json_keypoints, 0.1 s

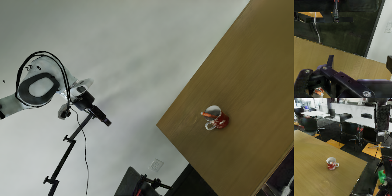R 357 132 501, -24 5 -97, 4 100 4, 89. Camera 355 -511 710, 28 86 -44, 46 -52 -72
{"arm": {"points": [385.7, 125.4, 617.5, 354.6, 77.3, 498.9, 358.8, 185.8, 503.6]}}

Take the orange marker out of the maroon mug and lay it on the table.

{"arm": {"points": [496.0, 106.4, 560.5, 450.1, 73.5, 441.4, 481.5, 177.1, 450.3]}}
